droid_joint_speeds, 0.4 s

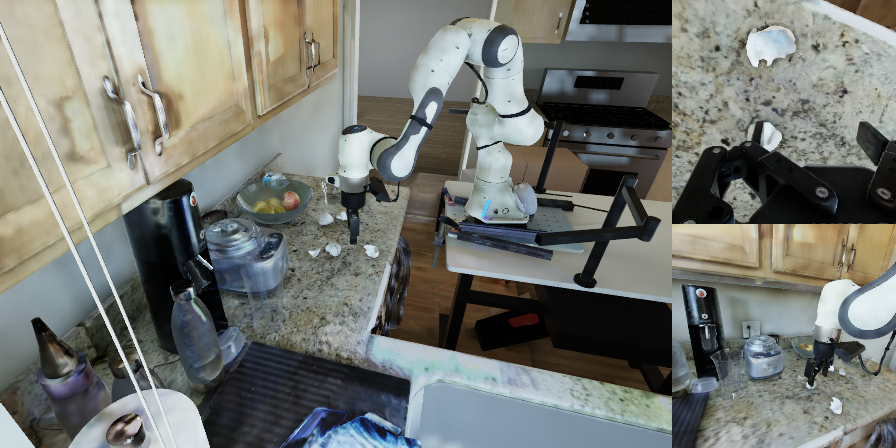R joints 52 23 -13 -124 13 148 14, 443 353 103, 0 1 -100, -27 96 1, 88. Camera 275 1339 751, 19 -84 -52, -98 -22 0

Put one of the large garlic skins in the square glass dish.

[0.27, -0.05, -0.25, -0.26, 0.17, 0.18, 1.14, 0.10]
